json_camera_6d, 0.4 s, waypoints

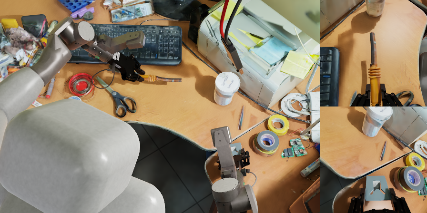R 217 140 1190, 20 -30 93, 95 -18 -26, 47. L -63 -101 1317, 66 42 62, -11 87 -48, 19. Camera 1168, 0 -49 -87
{"right": {"position": [0.217, 0.140, 1.190], "rotation": [-0.251, -0.935, -0.252, 0.947, -0.184, -0.262], "gripper": 0.047}, "left": {"position": [-0.063, -0.101, 1.317], "rotation": [0.740, -0.256, -0.622, -0.106, 0.869, -0.484], "gripper": 0.019}}

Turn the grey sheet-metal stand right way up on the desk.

{"right": {"position": [0.208, 0.093, 1.196], "rotation": [-0.618, -0.782, -0.076, 0.785, -0.610, -0.109], "gripper": 0.037}, "left": {"position": [-0.063, -0.101, 1.317], "rotation": [0.741, -0.256, -0.621, -0.106, 0.869, -0.484], "gripper": 0.007}}
